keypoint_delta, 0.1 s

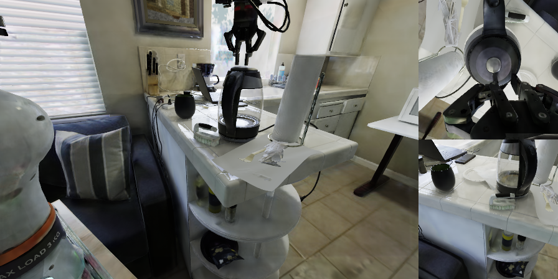R 111 -3 638, 0 100 1, -87 -1 49, 30. Camera 579, 1 42 91, 100 -2 0

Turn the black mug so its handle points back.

R437490560501495466510503493
